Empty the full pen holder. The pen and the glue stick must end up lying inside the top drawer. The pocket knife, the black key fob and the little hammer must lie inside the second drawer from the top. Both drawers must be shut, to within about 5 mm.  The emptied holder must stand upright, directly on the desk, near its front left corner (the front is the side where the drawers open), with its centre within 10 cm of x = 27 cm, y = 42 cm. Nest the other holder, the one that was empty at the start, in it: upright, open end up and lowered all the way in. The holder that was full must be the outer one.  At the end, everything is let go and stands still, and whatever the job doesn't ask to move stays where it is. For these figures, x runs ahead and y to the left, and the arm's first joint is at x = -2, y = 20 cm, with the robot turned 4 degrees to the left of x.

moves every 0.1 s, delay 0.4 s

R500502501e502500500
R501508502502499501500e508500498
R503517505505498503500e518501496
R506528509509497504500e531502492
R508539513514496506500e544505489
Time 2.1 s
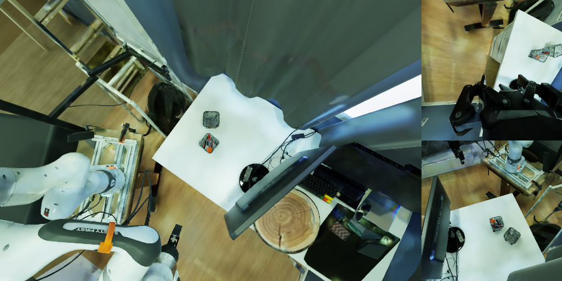C581 R463697182506599516533483593089e361597229

R510548515517495507500e556509485
R512556515520494507500e567514482
R515563516522494507500e576521478
R516569519525495506500e582529475
R517575521527496504500e586538473
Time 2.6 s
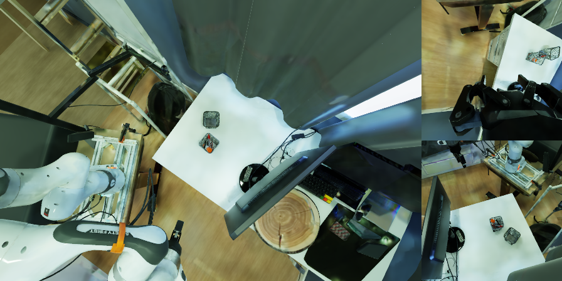C581 R464708187501596526532475591089e369599226

R517581521528497502500e587548470
R516586521529498500500e586559468
R514590521529500498500e583569467
R512594522529502496500e578579466
R510596522527504493500e570587467
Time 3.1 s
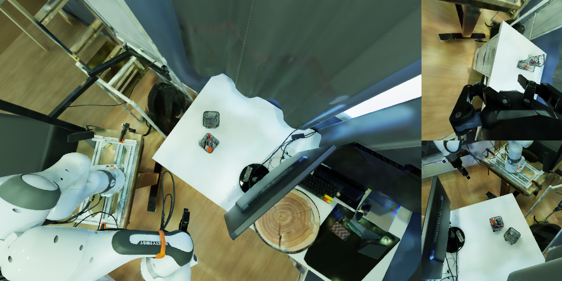C581 R466731196494586551530452583089e391606220

R507598521526507491500e561594468
R504598520524509489500e551599470
R500597519521511488500e541602472
R495595517518512487500e530603475
R491591516515513486500e520601478
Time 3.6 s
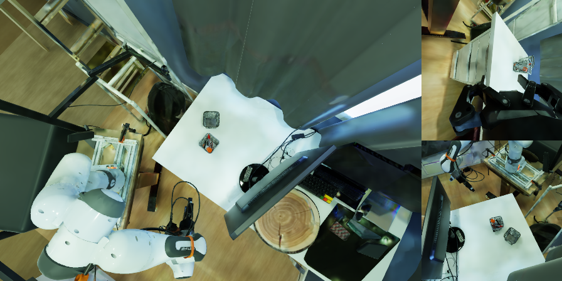C581 R467769209501560580529424557089e419632209

R488586514513514486500e511598481
R485580512510514486500e503592484
R484573510508513486500e496585487
R483564508506513487500e492576490
R485555507504512489500e489566492
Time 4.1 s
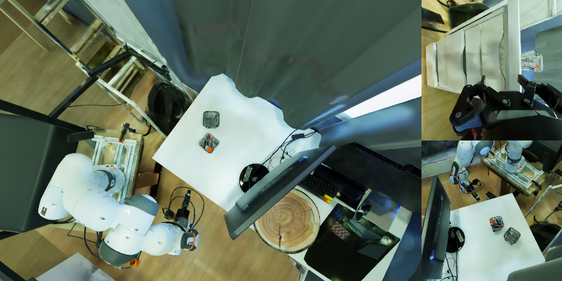C581 R462805217523541588525410535089e431665201

R487544505502510490500e488554494
R492533503502508492500e489541496
R498520500501505493500e491528496
R504510498501503495500e494517496
R508503497501502496500
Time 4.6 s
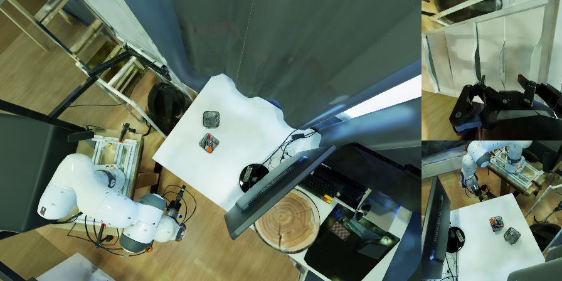C581 R452829223541533585519406527089e431691198

R509499496501502497500
R508498497501502497500
R506498497501502497500
R506498497501502497500
R504499498501502498500
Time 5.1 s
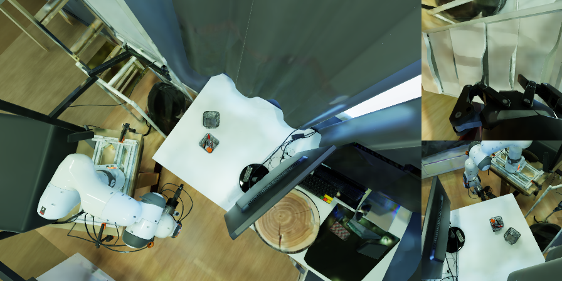C581 R450835223545531584517405527089e429699198

R503500499
hold
hold
hold
hold
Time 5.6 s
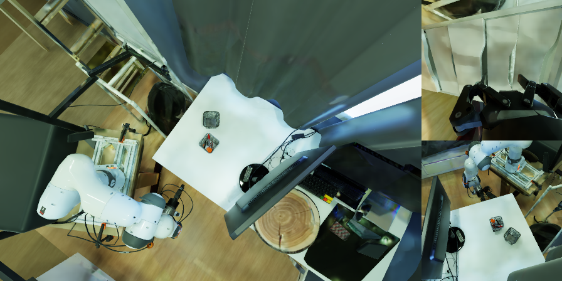C581 R451834223547530583515405526089e429699198

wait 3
R504503506
R510505513
R514508519
R515512522
R512514521e501505505
R510516519498498503500e501504504
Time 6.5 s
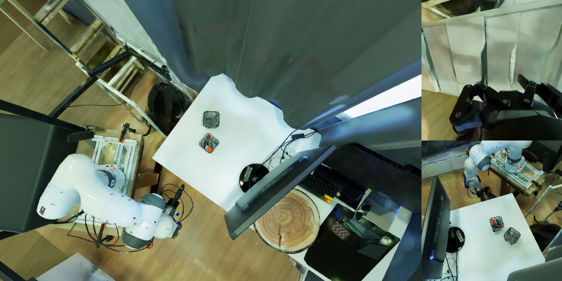C581 R453834224548528583514404525089e429700198

R509514515498499503500
R507513512498499503500
R506513510498499503500
R506513510498499503500
R506513509498500504500
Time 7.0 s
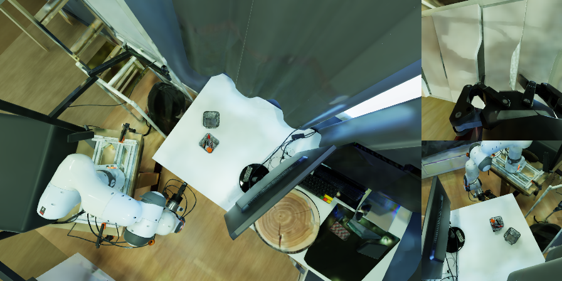C581 R458836232549527583512404524089e429701199

R506513509498500504500e499503500
R506512510498499504500e499502500
R507510511499499503500
R506508511500499503500
R506507510500499503500
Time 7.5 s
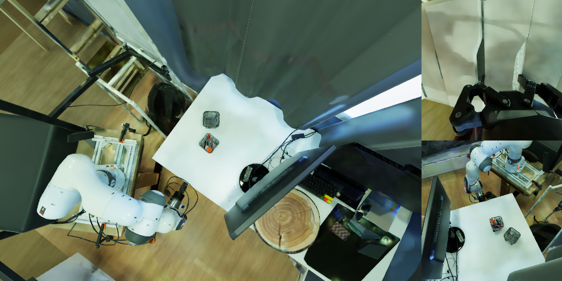C581 R461839235549527583512404524089e429703200

R504506507500499503500
R502505504499499504500
R501504502499499504500
R500504501499499504500
R500504501499499504500
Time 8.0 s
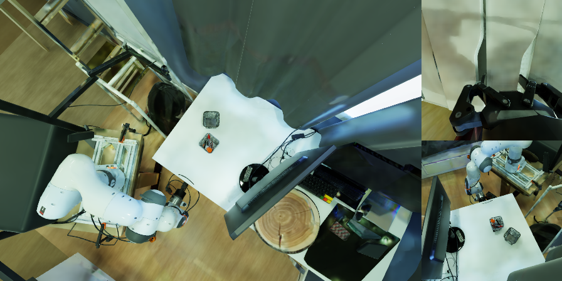C581 R463841238549527583512404524089e429704200

R500504501499499504500
R499503501499499503500
R498502501
R497501500
R498501500
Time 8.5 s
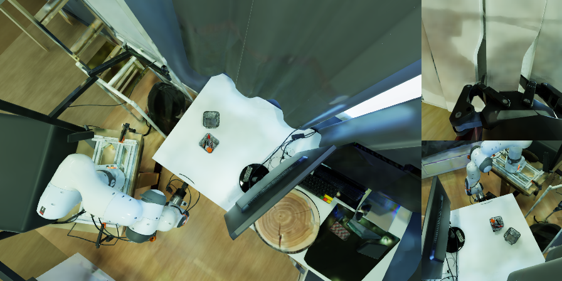C581 R464841239549528583513404524089e429704201

R498501500
R498501500
R498501500
R498501500
R498501500
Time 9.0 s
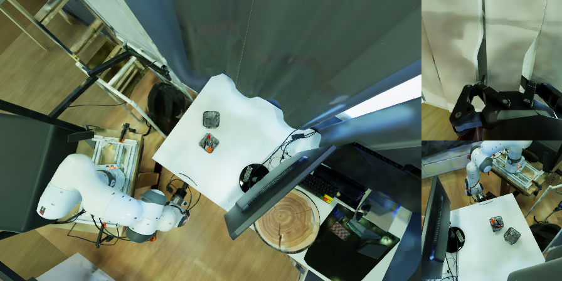C581 R464841239548528583514404525089e429704201

R498501500
R498501500
R498503500
R497505499499500501500
R497506498
R497508498498500501500
R492508490495500503500
R487508483493499504500
R482508475491499505500e501487493
R478508469489498505500e501484492
R472507460487498506500
R468506452485498507500
R468506452485498506500
R467505451484497506500
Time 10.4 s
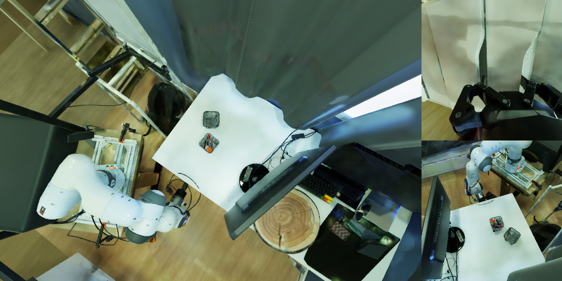C581 R462841237546532583516405528089e429702200

R467504450483496506500
R467504450483495506500
R473504459485496505500
R473503460485495505500
R473503459485495505500e504484503
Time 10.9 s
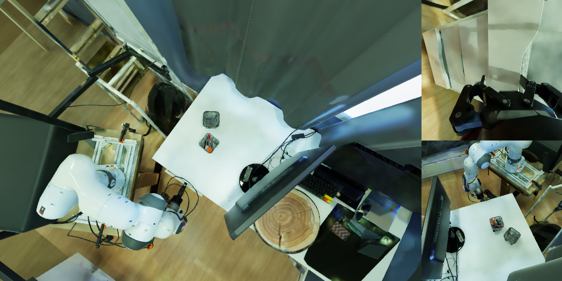C581 R453842222541548578524412542089e430693198

R470502455484494505500e504484504
R474502461486495504500
R473502459486495504500
R472502458486495504500
R470501455485494505500
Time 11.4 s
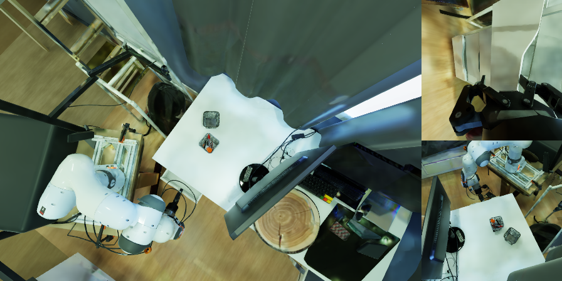C581 R444841209533562571528422555089e431687197

R474501462487495504500
R474501461487494504500
R473500460487494503500
R471500457486493503500
R475500463489494502500
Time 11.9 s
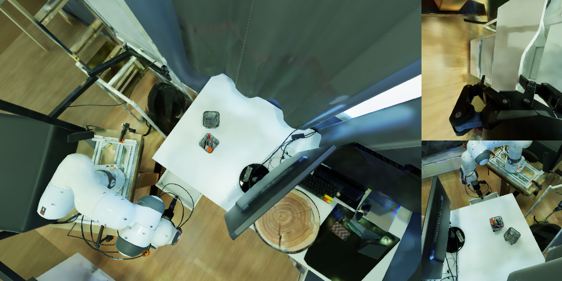C581 R435841195527574562531433567089e432683198

R474499462489494502500
R473499461489494503500
R471498458488493503500
R475499465490494502500
R475498464490494502500
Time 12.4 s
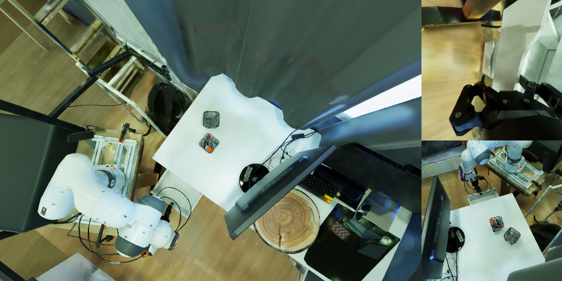C581 R427840182521583553531443576089e432680198

R474498463489494502500
R472497459489493503500
R476498465491494502500
R475498464491494502500
R474498462490494502500
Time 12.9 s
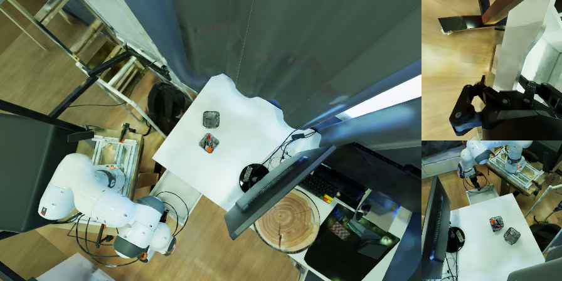C581 R419840170516589543530454583089e432680198

R473497458489493502500
R477498465491494502500
R482499473493495501500
R488500480496497500500
R491501484497497499500e498506496
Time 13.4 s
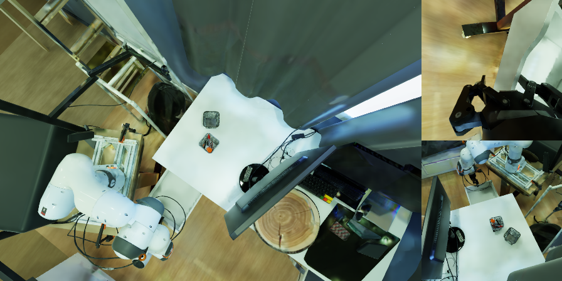C581 R410838156509594532528467590089e431680197

R493501484497497498500
R495487488498498498500
R497474491499498498500
R500459495500498497500
R504447500501498497500
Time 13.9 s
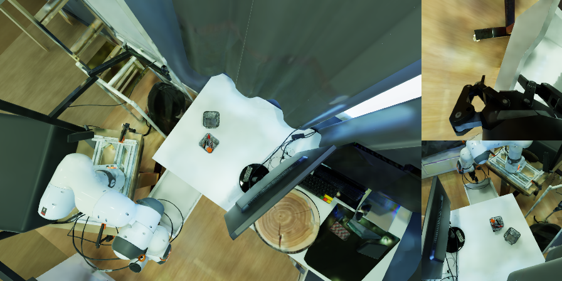C581 R404837149505596526527473593089e431680196

R513435510504499495500
R522428522508499493500
R522443524508500493500
R519460522507501494500
R515477518506502495500
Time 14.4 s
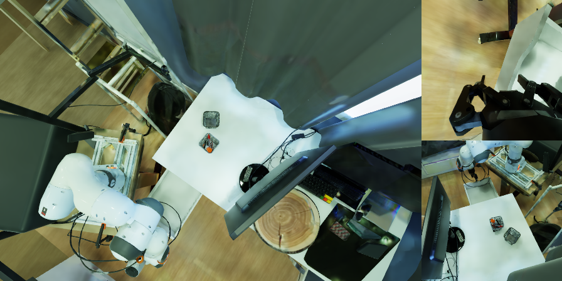C581 R401830145502597524526477594089e431676197

R511487515506502495500
R510491512505502496500
R511492510505502496500
R511492507504501496500
R509493505502501497500
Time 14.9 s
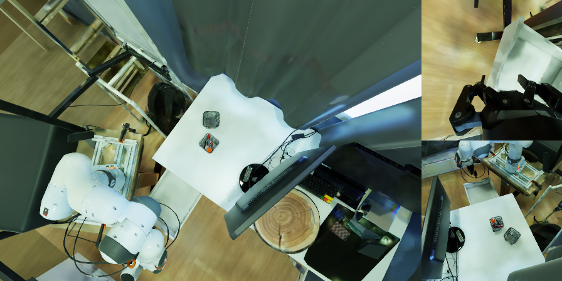C581 R404816148504596526524474593089e431662201

R506495503
R503497502
hold
hold
hold
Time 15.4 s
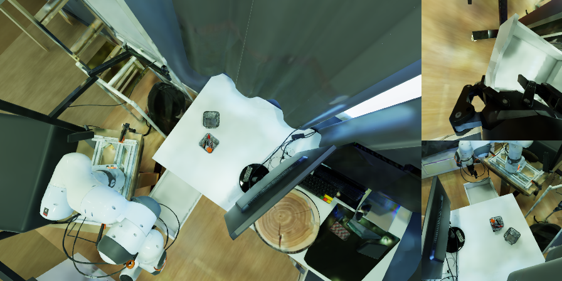C581 R406814150507595530524469592089e431661201

R499502499
R500502499
R500502499
R500502499
R500502499
R500502499
R500502499
R508492513504506503500
R517483527508512506500
R524473539512516508500
R528466546513518508500
R529461548513519508500
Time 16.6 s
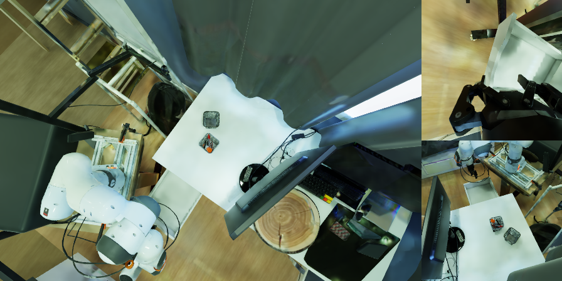C581 R407813151508595530525469592089e431660202

R528459549514519508500
R526459549514520509500
R526459548514520509500
R525460548514520509500
R525460548514520509500
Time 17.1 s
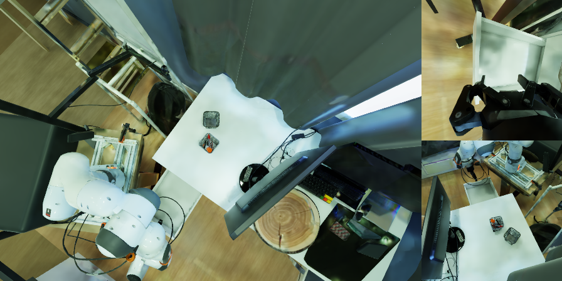C581 R418805166507590543549459577089e432653210

R525460548514520509500
R525460547514520509500
R525459547514520509500
R525459547514520509500
R524461544513519509500
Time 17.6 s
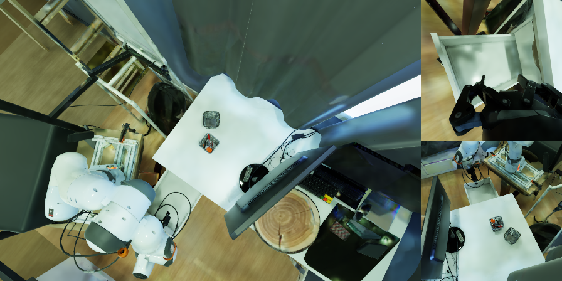C581 R428794182510583555569455556089e431644217

R523464542513518508500
R519470534510515506500
R520474533510516505500
R522476535510516506500
R521479533509515505500
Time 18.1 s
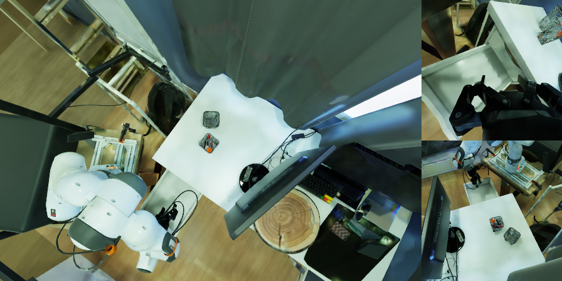C581 R439781200516573567586457526089e426634223

R523482536509515505500
R525484539510515505500
R524486538509514505500
R525489539509514506500
R526491540509515506500
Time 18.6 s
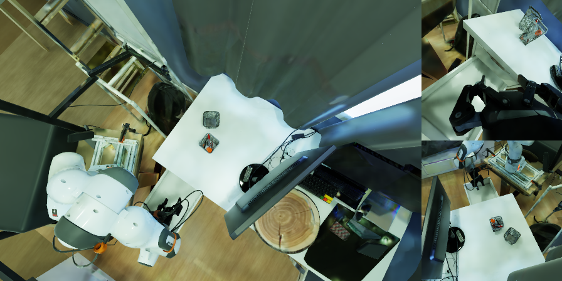C581 R447774212523566571592462505089e422628227

R525492539509515506500
R525493540509515506500
R525494540509515506500
R524495538509514506500
R524495539508514506500
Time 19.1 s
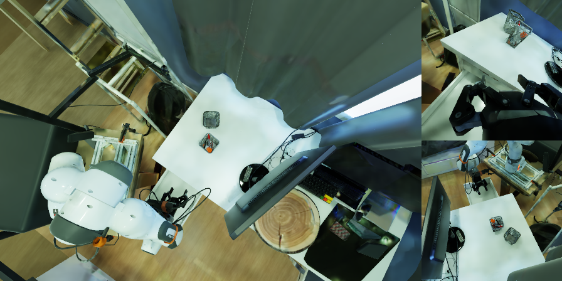C581 R456771226532560574594469485089e421625230

R525496539508515507500
R524496537508514507500
R524497537507514507500
R524498536507514508500
R522498534506514508500
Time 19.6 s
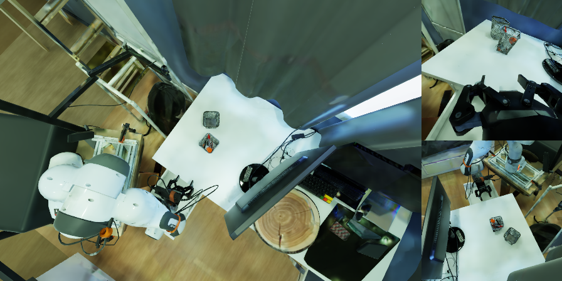C581 R466770241541552575591479465089e421625235

R515498524504510506500
R513498520503509505500
R512498515503508505500
R512498514502508504500
R511499513502507504500
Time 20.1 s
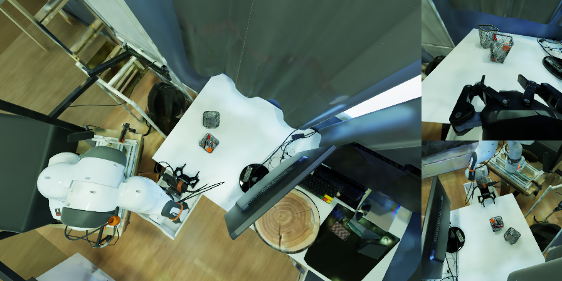C581 R474769255548547574586490450089e421625239

R510499512501506504500
R508500510501505504500
R508500508500504503500
R508500507500504503500
R509500507500504503500
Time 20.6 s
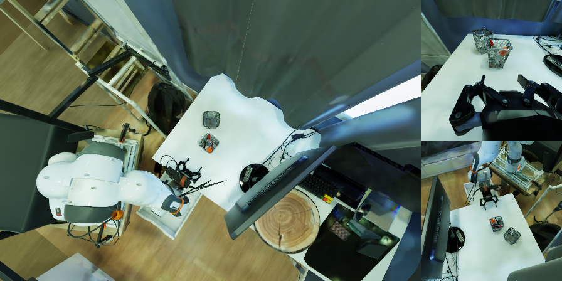C581 R479769262553545572581496442089e420625241

R509500507500504503500
R507500505499503502500
R506500503498502502500
R505501501
R505501500
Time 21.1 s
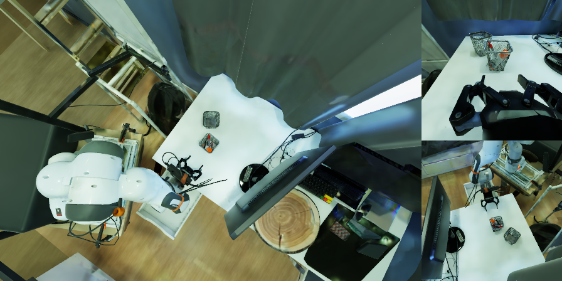C581 R480769264555544571579500439089e420625242

R505501500
R505501500
R504500501
R503499501
hold
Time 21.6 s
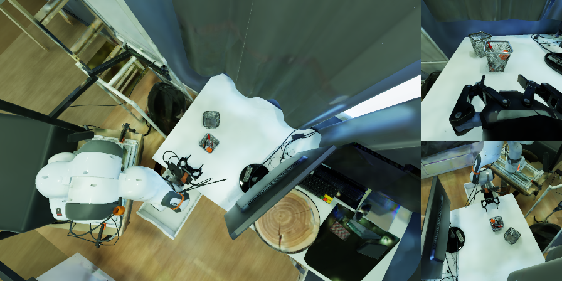C581 R481769265556544570578500438089e420625243

hold
hold
hold
hold
R506509510503500498500
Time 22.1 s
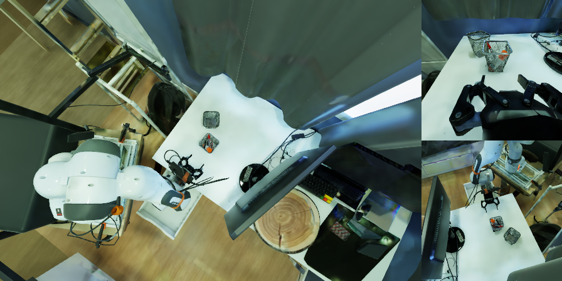C581 R482768265556546569578500437089e420624243

R513517521505501496500
R512518520505500496500
R515524524506500495500
R518528524506500494500
R521527526505500494500
R522526526504499494500
R523523525503499495500
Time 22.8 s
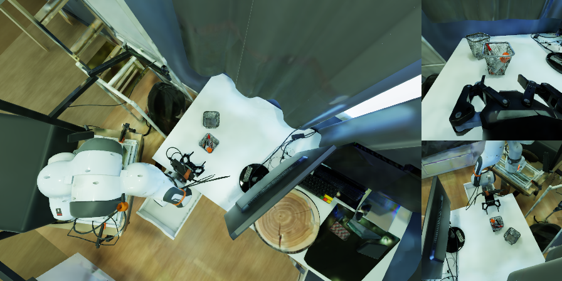C581 R485771271557543570577502436089e422628245

R523520523502499495500
R517516516501499496500
R514515514500499497500
R512514512
R512513511
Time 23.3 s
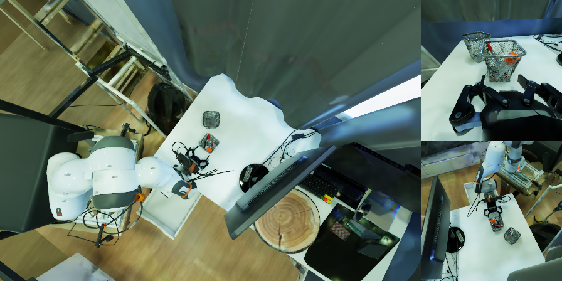C581 R493777281559538571576502435089e427636248

R509512508
R507512507
R506512506
R506512505
R507512506
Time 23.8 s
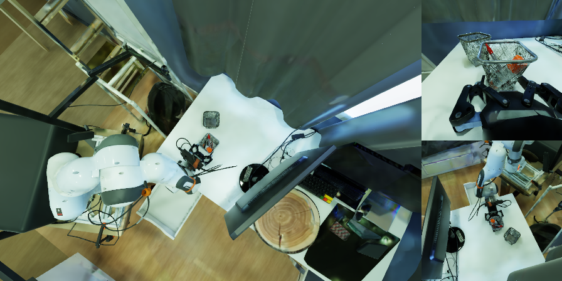C581 R498779287560536572576501436089e429639250

R507512506
R506512506
R504512503
R503511501
R502511499
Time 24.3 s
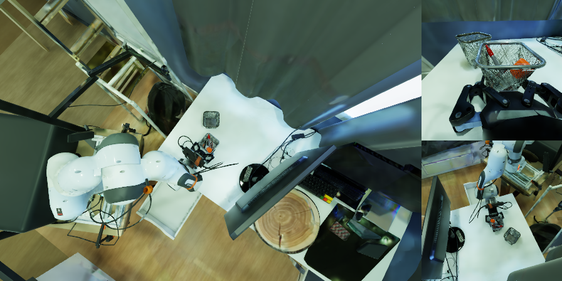C581 R500779289560536572576501436089e430640251

R501510499
R501510499
R501510499
R501509499
R501507499
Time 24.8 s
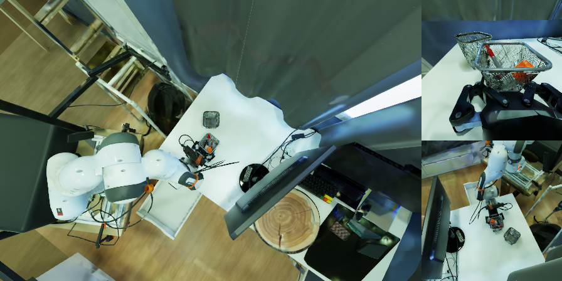C581 R501780290560536572577501436089e430642251

R501503499
hold
R500498499
R500497499
R500497499
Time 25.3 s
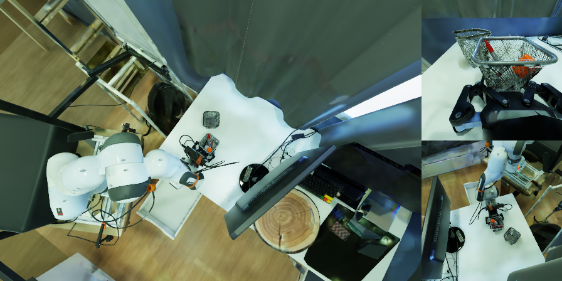C581 R501783290560537572577501436089e431643251

R500497499
R500497499
R500497499
R499497499
R499497499
R499497500
R499497500
R499497500
R499497500501500499460
R499498500501500500460
R499498500501500500460
R498498500501500500460
R498498500500500500460
R498498500500500500460
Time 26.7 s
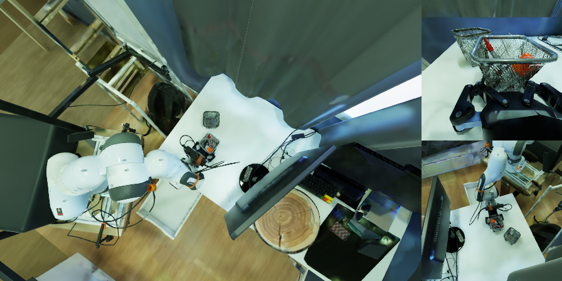C581 R501783290560536571577500436076e431644251

R499498500500500500460
hold
hold
hold
hold
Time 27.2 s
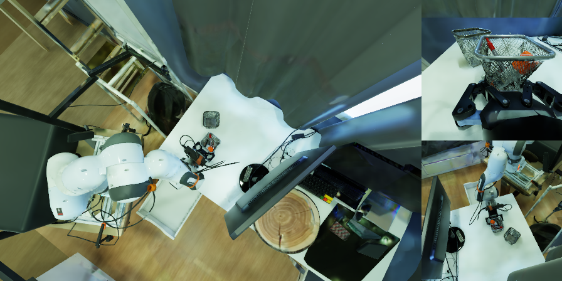C581 R501783290560537571577500436076e431644251

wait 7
R498487497
R496472494
R489465484
R482462475500500502490
R475472466500500504490
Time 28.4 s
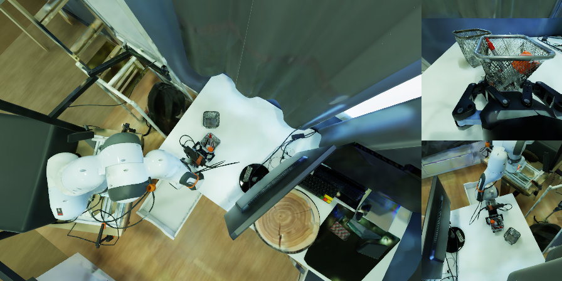C581 R501782290560536571577500436076e430641251

R471482460500500506490
R469490458500500507490
R477494469501500506490
R478494471501500506490
R477494471502499506490
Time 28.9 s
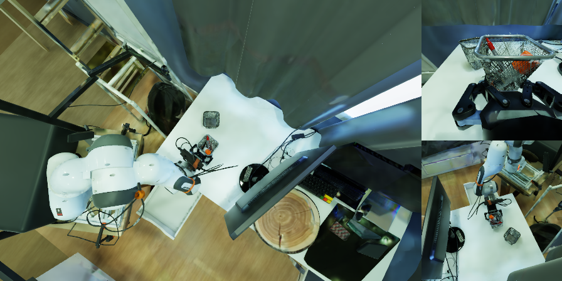C581 R496772282560538571577500436076e426633247

R475493467502499506490
R481493473502500505490
R481492470502500505490
R479492469502500505490
R476492465502500505490
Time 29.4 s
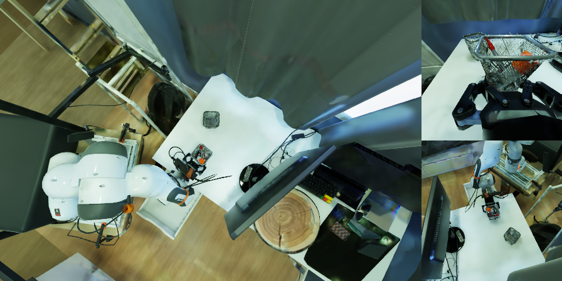C581 R485772269557543570577503436076e423628241

R482492472502500504490
R482492470502500504490
R481492469502500505490
R478492464502500506490
R483492471502501505490
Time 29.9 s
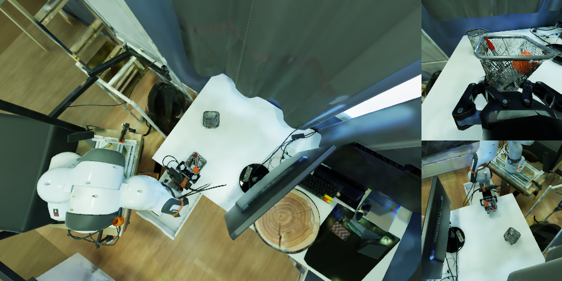C581 R477771258555546570577506436076e421626236

R483492469502501504490
R481492468501500505490
R478493463501500505490
R484493469501500504490
R483493468502501505490
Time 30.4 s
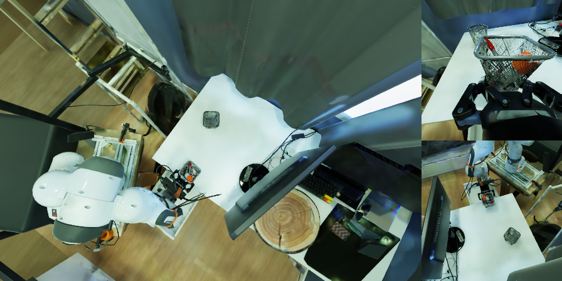C581 R468770245552549569576509436075e419623230

R481494467502501505490
R478495462501500506490
R485495470501500505490
R484499469501501506490
R482503468501501507490
